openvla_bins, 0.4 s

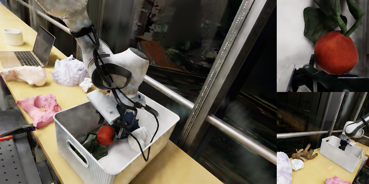R -125 158 667, -38 80 47, -67 -59 46, 88. Camera 538, 22 -85 -48

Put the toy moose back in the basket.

146 50 99 128 133 130 255
